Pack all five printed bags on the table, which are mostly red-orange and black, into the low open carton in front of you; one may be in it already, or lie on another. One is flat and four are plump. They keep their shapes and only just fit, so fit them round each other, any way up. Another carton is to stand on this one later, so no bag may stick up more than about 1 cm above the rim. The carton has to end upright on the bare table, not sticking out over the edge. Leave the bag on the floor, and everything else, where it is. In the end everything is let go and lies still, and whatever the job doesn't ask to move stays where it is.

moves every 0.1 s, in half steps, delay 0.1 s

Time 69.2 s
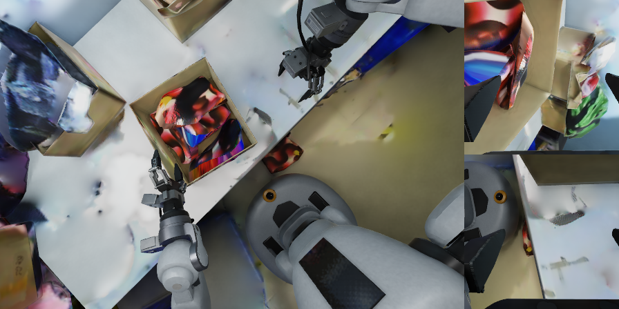C587 R534658302472590467448515584097e631559291 L445658255472548583468414539096e474666116

L480484469500500503500
L482486473
L487488479
L487490482501502501500
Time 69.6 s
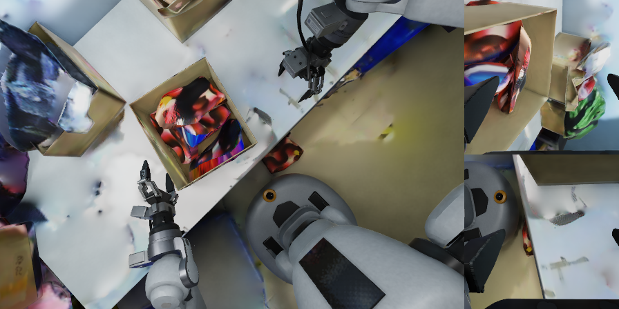C587 R534658302472590467448515584097e631559291 L440655249471548583469413539098e475665111

L491492486
L493494490
L494494492
L493496490
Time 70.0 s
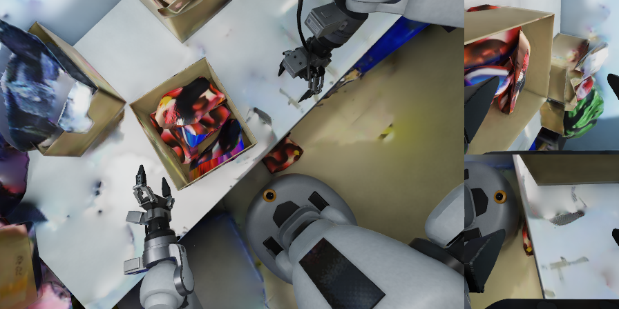C587 R534658302472590467448515584097e631559291 L438653246471547583470413539098e475664108

L493496490500502503500
L494496492
L496498493
L497498494
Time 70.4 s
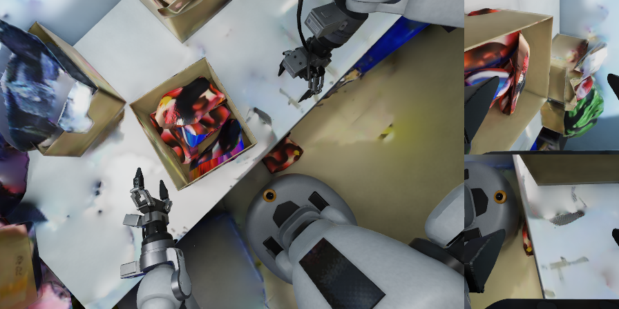C587 R534658302472590467448515584097e631559291 L437653244471547584471413539098e475663107

hold
hold
hold
hold
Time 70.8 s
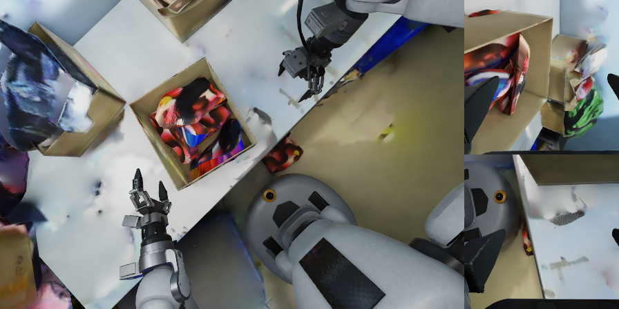C587 R534658302472590467448515584097e631559291 L436653244471547584471413539098e476663106

hold
hold
hold
hold
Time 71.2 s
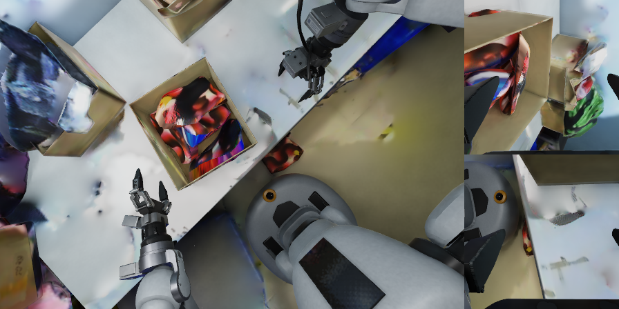C587 R534658302472590467448515584097e631559291 L436652244472547584471413539098e476663106

hold
hold
hold
hold
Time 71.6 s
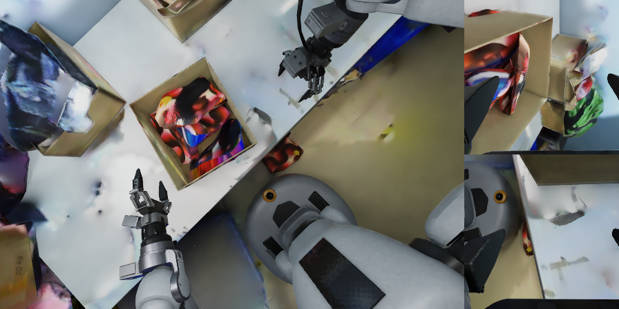C587 R534658302472590467448515584097e631559291 L436652244472547584471413539098e476663106

hold
hold
hold
hold
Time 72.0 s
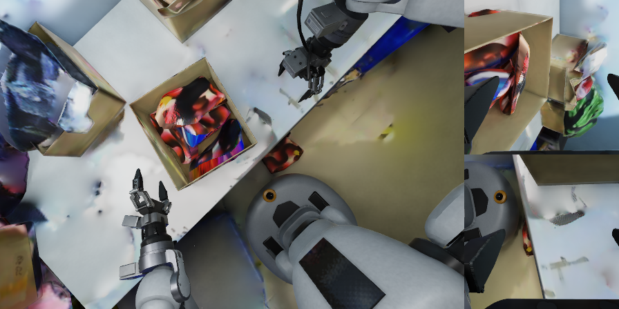C587 R534658302472590467448515584097e631559291 L436652244472547584471413539098e476663106

done
